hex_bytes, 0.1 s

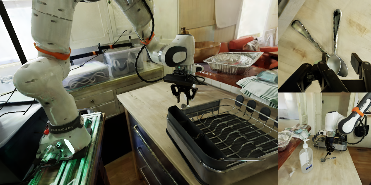R 192 423 710, 0 100 0, -79 0 61, 49. Camera 509, -5 43 90, 99 11 0

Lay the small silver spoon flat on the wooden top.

8087FF8428037F180D9A7
